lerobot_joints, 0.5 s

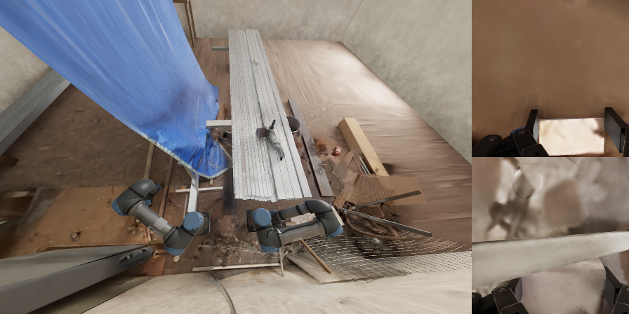R joints -170 -173 -138 38 83 -160, -116 -510 16, -11 2 -99, 97 -20 -12, 72. L joints -216 -15 84 -158 -90 -238, 273 839 7, 0 0 -100, -93 -37 0, 65. Camera -118 -8 1564, 51 -6 -86, -5 -100 4
{"right_j1.pos": -170.3, "right_j2.pos": -172.6, "right_j3.pos": -138.2, "right_j4.pos": 38.0, "right_j5.pos": 83.5, "right_j6.pos": -159.7, "right_grip.pos": 83, "left_j1.pos": -216.0, "left_j2.pos": -15.2, "left_j3.pos": 83.6, "left_j4.pos": -158.1, "left_j5.pos": -90.2, "left_j6.pos": -238.3, "left_grip.pos": 75}

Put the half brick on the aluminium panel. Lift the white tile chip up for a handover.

{"right_j1.pos": -172.5, "right_j2.pos": -172.1, "right_j3.pos": -138.6, "right_j4.pos": 38.2, "right_j5.pos": 83.4, "right_j6.pos": -161.9, "right_grip.pos": 37, "left_j1.pos": -217.5, "left_j2.pos": -18.4, "left_j3.pos": 89.4, "left_j4.pos": -160.8, "left_j5.pos": -90.2, "left_j6.pos": -239.7, "left_grip.pos": 29}
